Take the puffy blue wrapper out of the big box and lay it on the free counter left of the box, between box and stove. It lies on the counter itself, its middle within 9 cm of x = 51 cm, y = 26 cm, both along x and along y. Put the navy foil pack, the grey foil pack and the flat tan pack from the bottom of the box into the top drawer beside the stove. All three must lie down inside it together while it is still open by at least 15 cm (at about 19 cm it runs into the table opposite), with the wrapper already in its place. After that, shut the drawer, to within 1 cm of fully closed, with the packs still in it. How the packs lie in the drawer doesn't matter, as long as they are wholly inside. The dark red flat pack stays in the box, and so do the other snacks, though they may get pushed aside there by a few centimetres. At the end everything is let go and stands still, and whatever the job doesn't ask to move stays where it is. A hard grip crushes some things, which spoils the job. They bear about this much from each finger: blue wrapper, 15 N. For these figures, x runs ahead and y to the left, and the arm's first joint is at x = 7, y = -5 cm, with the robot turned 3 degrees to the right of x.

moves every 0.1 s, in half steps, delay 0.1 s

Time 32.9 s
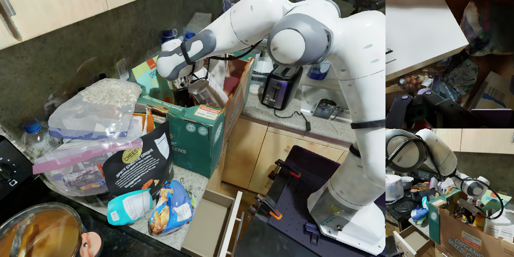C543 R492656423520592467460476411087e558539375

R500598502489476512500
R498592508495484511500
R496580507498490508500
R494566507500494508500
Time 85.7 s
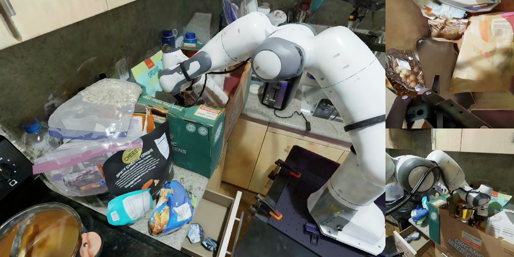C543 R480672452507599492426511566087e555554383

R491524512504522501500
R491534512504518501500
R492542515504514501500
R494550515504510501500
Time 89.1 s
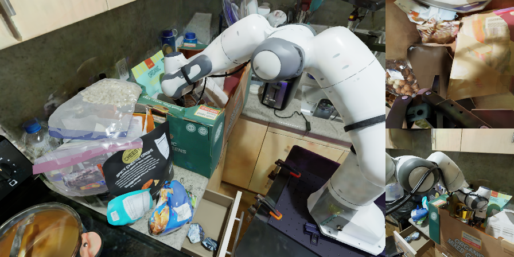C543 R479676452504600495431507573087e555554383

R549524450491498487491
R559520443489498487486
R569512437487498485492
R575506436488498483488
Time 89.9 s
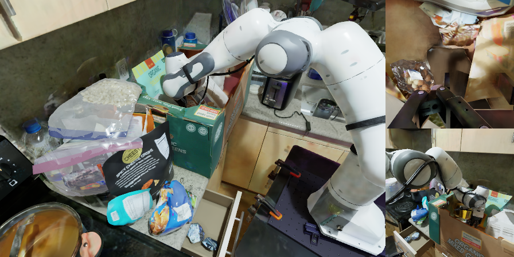C543 R483674447506600493431510572063e556549382

R548504471488500483500
R530492489489498485500
R513482505491498487500
R496490526495490495524
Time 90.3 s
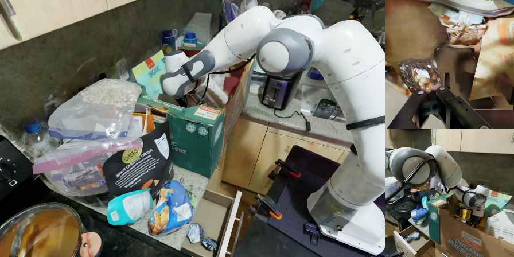C543 R483672446508599491431512572063e557548381

R485508537500484502524
R498528526498486500520
R510540511495490495511
R512542503495494495500
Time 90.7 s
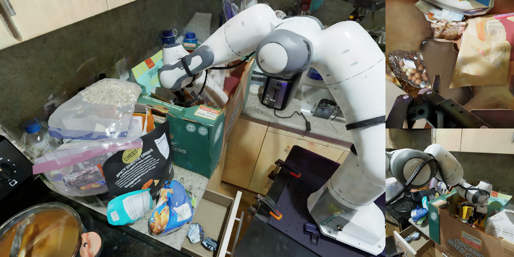C543 R480667451505600493428508568085e557549382

R512538501495496495500
R513538499495498495500
R513538499495498495500
R513538499495500495500
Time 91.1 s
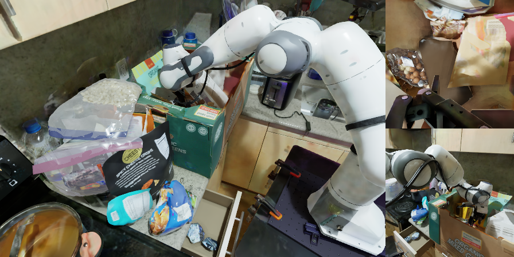C543 R480667452505600493426508567087e556550382

R513536497495500495500
R513536497495500495500
R513536497495500495500
R511532497495500495500
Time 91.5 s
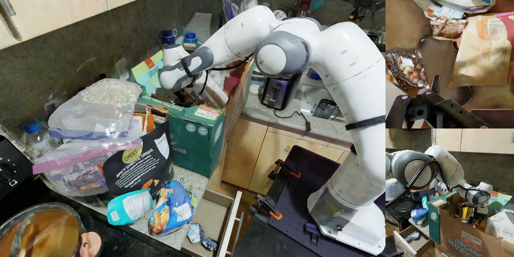C543 R480668452505600493426509567087e556550382

R507526498497500495500
R505518495
R505510495
R505504495
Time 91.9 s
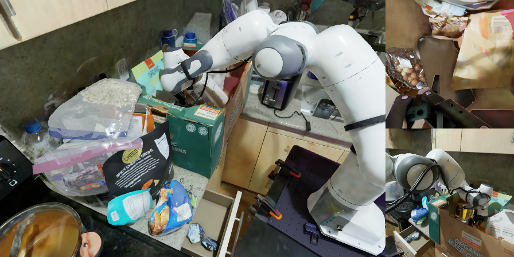C543 R481671452506600492426510567087e556552383

R503498495
R503496495
R503494495
R503496495
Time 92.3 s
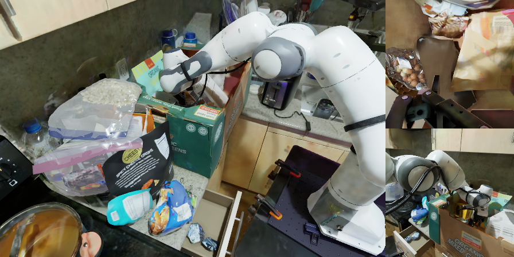C543 R481672452507599492426511567087e555554384

R503496495
R503496497
R503496497
R503496497
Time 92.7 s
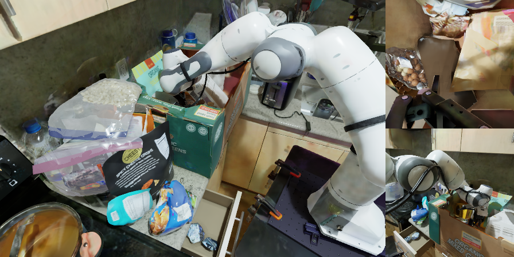C543 R481672452508599492426511567087e555554383

R503496497
R502504500501502502500
R501512506502504507500
R500520510504506507500
R499528514506508510500
R499536514506506508500
R497540514504504507500
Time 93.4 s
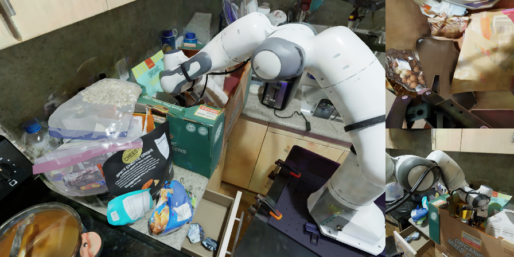C543 R481673452506599492427510568087e555553383

R495542513505504505500
R493544513505504505500
R493542513503504505500
R493538513503504505500
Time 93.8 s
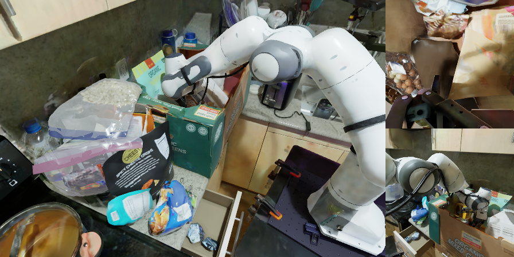C543 R481678452505600493427509568087e554555384

R493530513503504505500
R493526513503504505500
R495522511
R495520511
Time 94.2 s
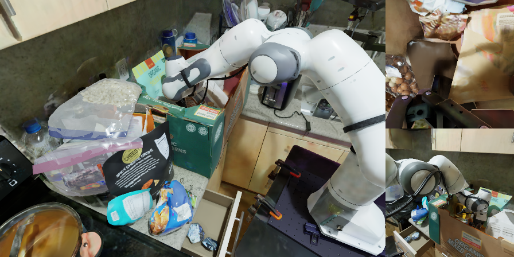C543 R481680453505600493428508568087e554557384

R495518511
R496516509
R496514509
R496514509
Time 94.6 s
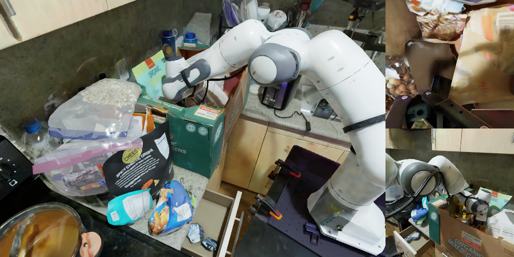C543 R481681453504600493428508569087e554557384

R498512508
R497508505
R497508503
R497508503
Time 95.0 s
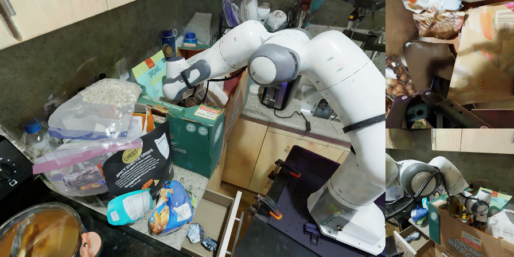C543 R481681454504600494428507569087e554557385

R497508503
R498508501
R496508501
R496508501
R496508501
R496508501
R496508501
R496508501
R496508501502500500460
R498508501502500500460
R498508500500500500460
R504516493500500500460
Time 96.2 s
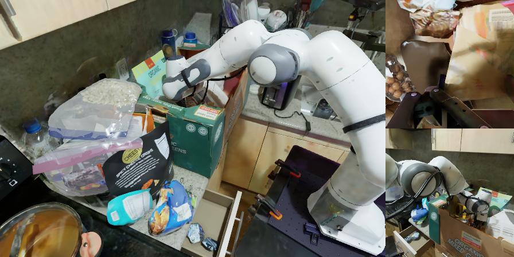C543 R480680455503600495428506569074e554558385

R509522488499500498460
R513526482497500497460
R513526481497500495460
R513526481497500495460
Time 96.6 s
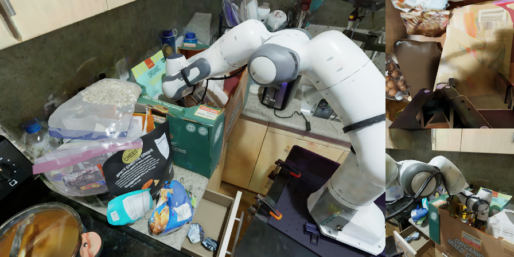C543 R479679456501600496428504570054e554557385

R513526481497500495460
R513526481
R513526481
R513526481
R513526481
R513526481
R513526481
R514502485
R513476489
R515450487497496495490
R518422486497494497490
R531388473497482497490
R542356457497472497490
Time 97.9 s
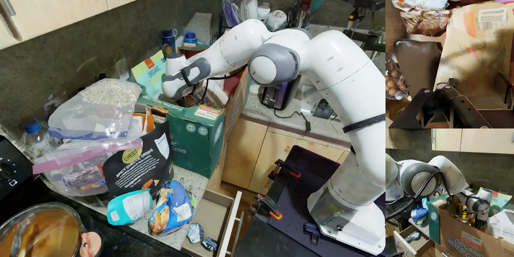C543 R479678457501600496428504570054e555556385

R540366454495472497490
R536388453495478495490
R538428456496486493490
R537460460496490493490
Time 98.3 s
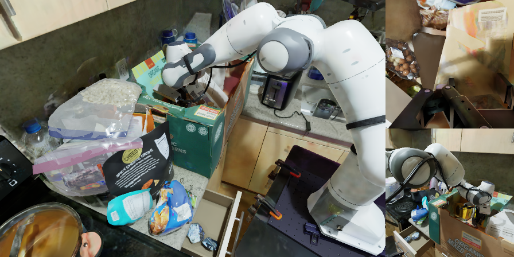C543 R479665456500600496423502564054e558548382

R533476465496490493490
R529478468496492493490
R523474475495494495490
R517474482497496497490
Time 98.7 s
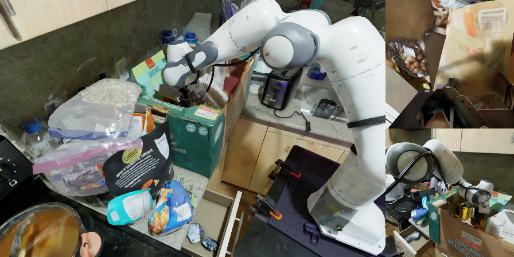C543 R482663453502600495421505561054e559545381

R511480490
R507490498
hold
R498508501
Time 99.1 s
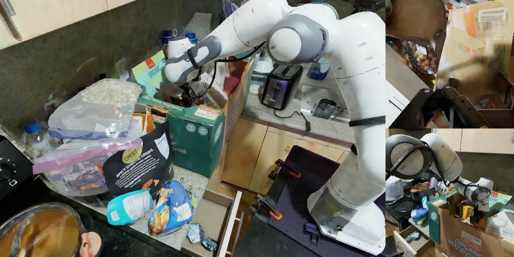C543 R484660451503600494420506560053e561541380

R495508503
R493508504
R492506506
R494506507
R494506507
R494506507
R492504506
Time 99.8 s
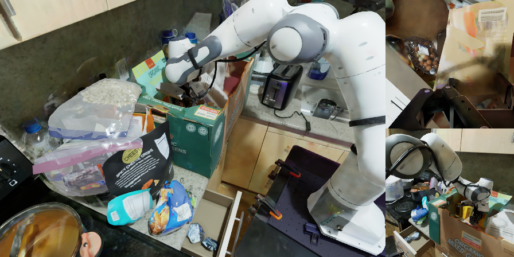C543 R485660450503600494420507560053e561541380

R492504506
R492502506
R495500505
R497500503
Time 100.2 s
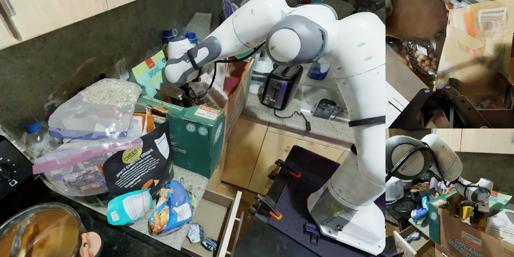C543 R484661451503600494420506560053e561542380

hold
hold
hold
R514436487500474500490
R527372476498446501490
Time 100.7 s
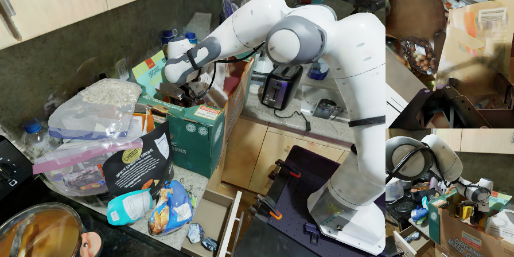C543 R484660451503600494420506559053e561541380

R538312456496420501490
R553274437492408500490
R562264416492398500490
R566272399490392500490
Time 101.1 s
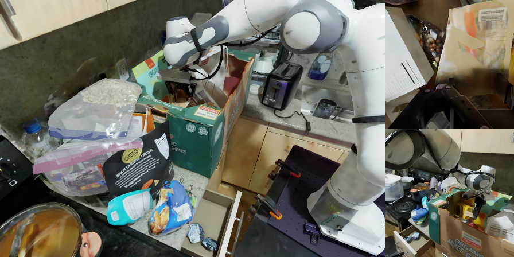C543 R484637449503600495404504527053e567532376

R576298385490390500490
R583322380492392498490
R612364371495404495490
R636400365498414493490
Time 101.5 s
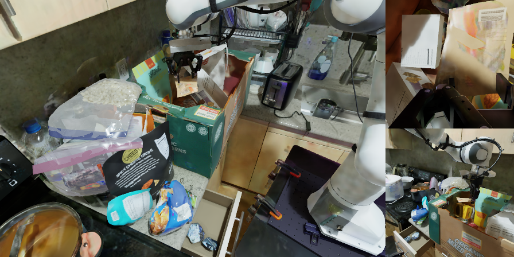C543 R490606436505600493404502474053e579518365

R670442353500428490490
R693470344503436486490
R711488338507442487490
R718496333509446488490
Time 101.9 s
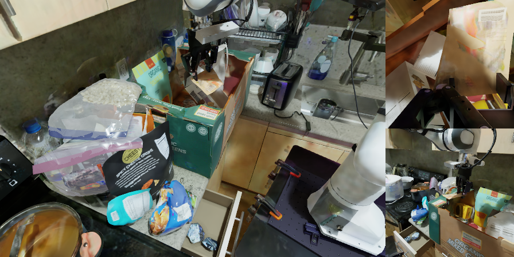C543 R507595419510599495420505441053e594508348

R696510330509452490490
R670524330510456494490
R603558326509464496490
R547586324506472499490
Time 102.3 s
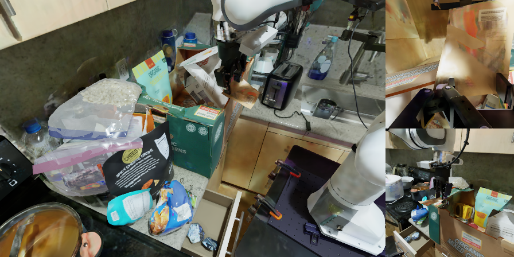C543 R530594396517599500436511424053e613504327

R492612325503480503490
R458628327501488504490
R442634333499496504490
R435636340499498504490
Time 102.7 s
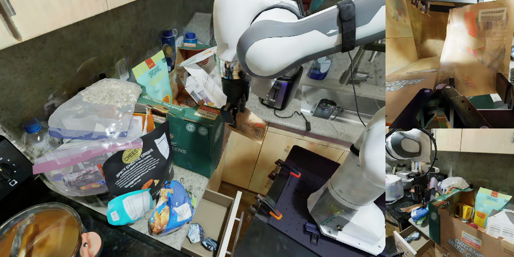C543 R528608370517599504446512416053e620506318

R437648363
R442662385501502504490
R453682423502504507490
R464700452506506510490
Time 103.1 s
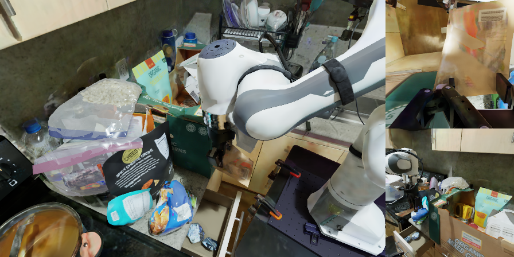C543 R519625352514599506449513415053e614505321

R479682478508506508490
R490660489507506506490
R493634494505506505490
R493620496504506507490
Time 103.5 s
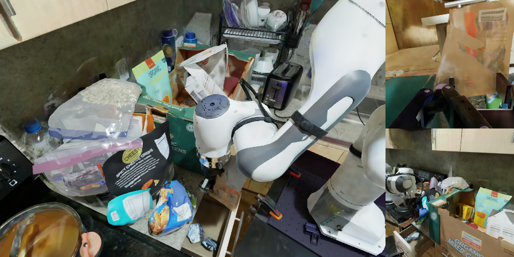C543 R513652346509599512448515416053e593506334

R493614496504506507490
R493612496502506507490
R491612496503506505490
R491612494503506505490
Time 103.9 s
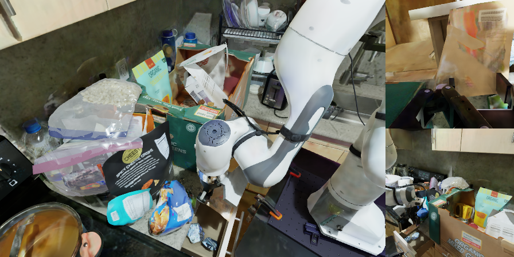C543 R511667347505599516446516417053e579512345

R489620493504506507490
R489628495504504509490
R492628498504504509490
R496626499504502509490
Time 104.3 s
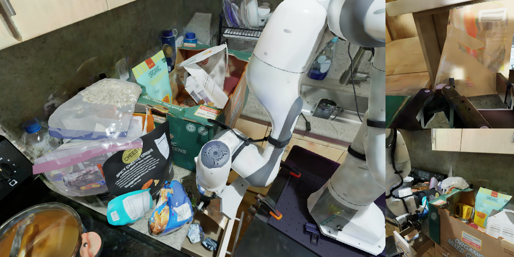C543 R509683347500598519445516418053e564521351

R496616501502502509490
R496608501501502511490
R498592500502502509490e427578472
R500580500501502506490
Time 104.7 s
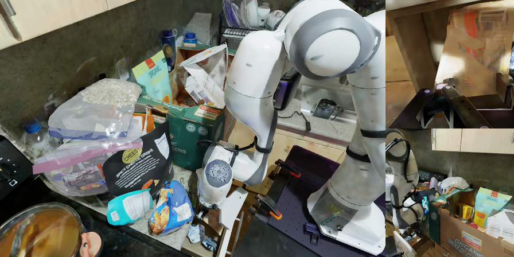C543 R508697348496598521444515418053e552532350

R503570497
R503562497
R505542495
R507524496
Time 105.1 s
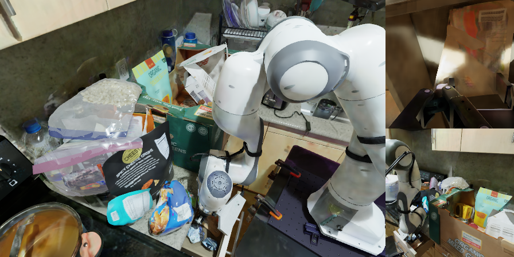C543 R507709349493597523444515419053e544542349

R510510494498502501520
R510504494498502501520
R510504492498502501520
R512502493498502500513
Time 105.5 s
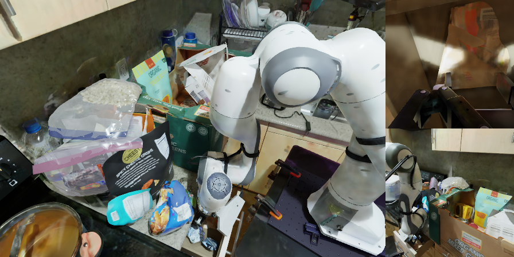C543 R507711350493597523443515419065e542544349

R512502493
R509500496
R507498498
R506498499
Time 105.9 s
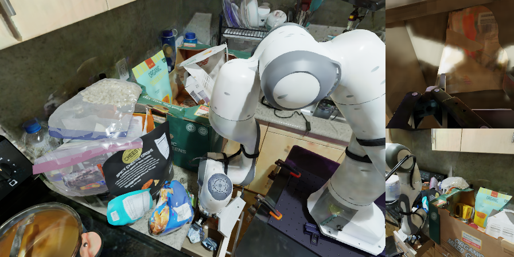C543 R507711349493597522443514419073e542545348

R506498499
R506498499
R506498499
R504498501
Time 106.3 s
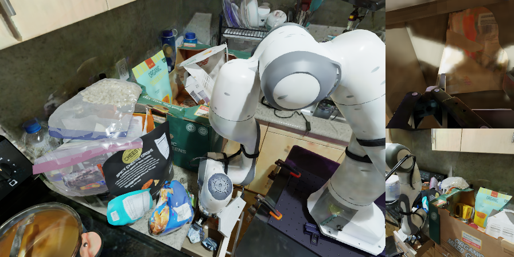C543 R508711349493597522443514419073e542545348

R502496500
hold
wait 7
R508460494497496495500
R517424488493492488500
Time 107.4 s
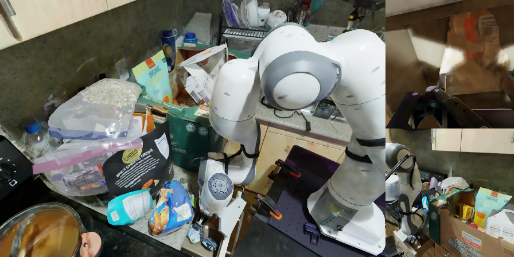C543 R508711349494597522443514419073e543543348

R527388484492488484489
R537364484492486482489
R552348482494484482464
R567344486499484479472
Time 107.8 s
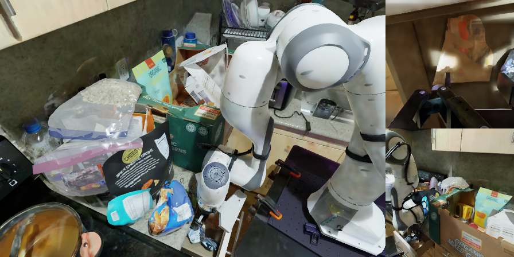C543 R509699345499599516447513416061e551533348

R586366484503484480460
R597390481505484481467
R613434476507484481469
R618468472506484483479
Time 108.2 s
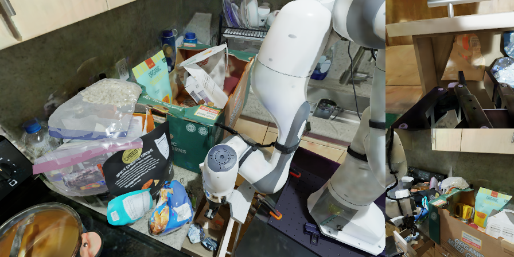C543 R518681341505599514453515413025e567518348

R621490468506486485480
R618502465506486485490
R578500476504490491491
R540498487505494495500
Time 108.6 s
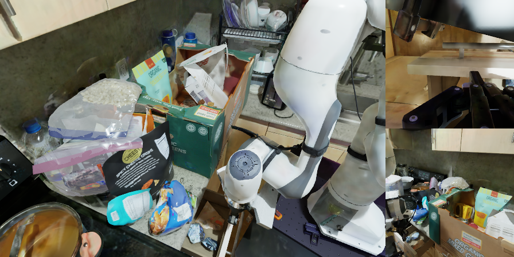C543 R534679336511598515459519410000e574513344

R509494496
R496494499
R494496499
R494496499
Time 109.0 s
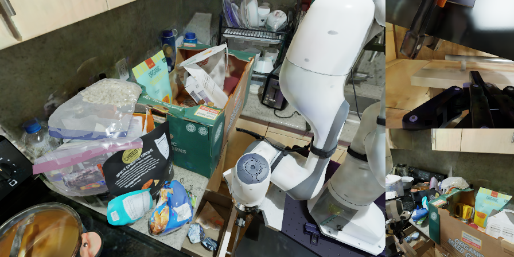C543 R539679334513598516462520410000e576513342

R496496499
R496498501
R497498503
R497500503
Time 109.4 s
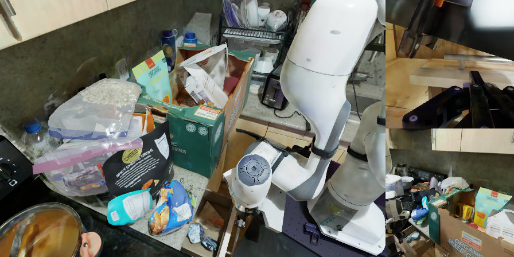C543 R539679334512598517462520410000e576512342

R497500503
R498500501
R498502501
hold
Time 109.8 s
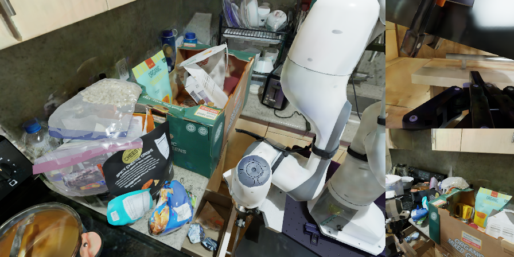C543 R539679334512598518462522410000e576512342

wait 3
R500528498
R500554498
R500580498498500501500
R501600494
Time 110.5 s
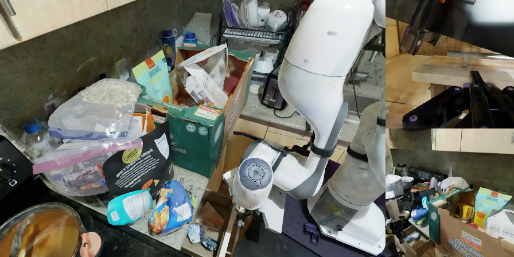C543 R538680335510597521463523410000e574514342

R496592491494504501500
R492578490494504499500
R486556490494504501500
R482536491495502503500
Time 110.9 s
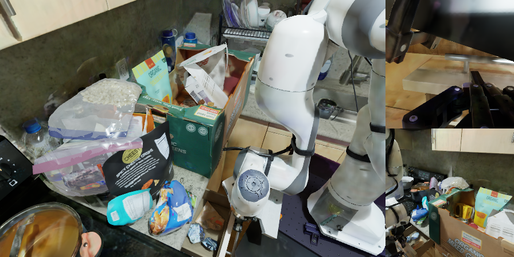C543 R538690336510597523463525411000e562521345

R481524495
R475516500497500505500
R454512509503500513500
R436512517508500518500
